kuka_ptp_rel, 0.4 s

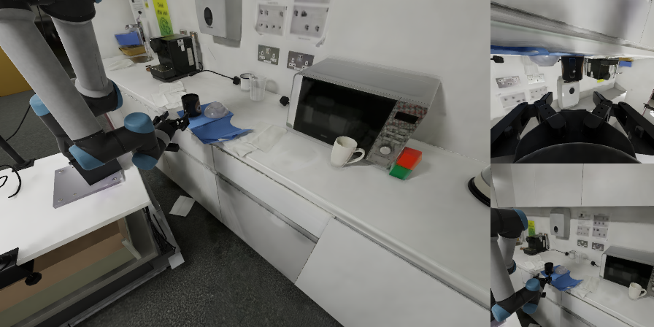R joints -270 -58 130 -61 -32 -9, 344 -199 86, 85 52 10, -53 85 -1, 85. Camera -41 -941 509, 55 48 -68, 66 -75 0

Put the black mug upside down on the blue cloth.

END
